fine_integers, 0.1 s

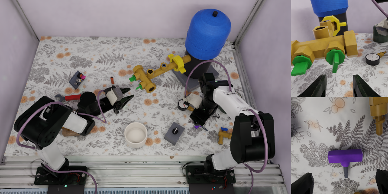R 234 -282 70, -1 -1 -100, 74 -67 0, 66. L 305 34 159, 50 -87 -2, -86 -49 -16, 30. Camera -161 4 956, 49 -4 -87, -1 -100 4
23437,-28198,6984,28731,12691,-211,6630,30544,3401,15949,15645,-10782,16744,3040

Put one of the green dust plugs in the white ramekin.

23444,-28213,6915,28779,12630,-173,6760,30898,3311,16430,15573,-10717,16949,2982
